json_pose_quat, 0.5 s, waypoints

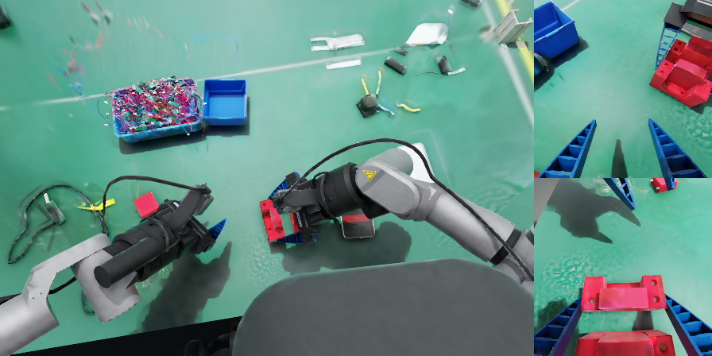R 302 -15 39, -9 68 -72, 99 13 0, 90. L 322 129 81, 48 -52 -70, -74 -68 0, 63. Camera 141 25 873, 30 -3 -95, -10 -99 0
{"right": {"position": [0.302, -0.015, 0.039], "rotation": [0.279, -0.610, -0.699, -0.246], "gripper": 0.090}, "left": {"position": [0.322, 0.129, 0.081], "rotation": [0.156, 0.845, -0.371, 0.351], "gripper": 0.063}}

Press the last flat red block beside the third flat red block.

{"right": {"rotation": [0.280, -0.610, -0.700, -0.245], "gripper": 0.049}, "left": {"position": [0.354, 0.210, 0.084], "rotation": [0.013, 0.986, -0.093, 0.135], "gripper": 0.064}}
